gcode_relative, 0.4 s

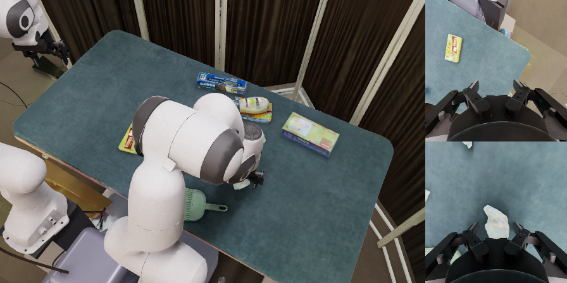R 420 -294 20, 0 0 -100, 23 -97 0, 85. L 384 444 283, 0 1 -100, -48 88 1, 85. Camera -131 -466 1179, 47 25 -84, 48 -88 1

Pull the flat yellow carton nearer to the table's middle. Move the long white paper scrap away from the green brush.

T1 G91 G1 X0.0 Y0.0 Z0.0 A0.0 B0.0 C0.0 S84.7
T2 G91 G1 X0.2 Y0.3 Z0.3 A0.0 B0.0 C0.0 S84.7
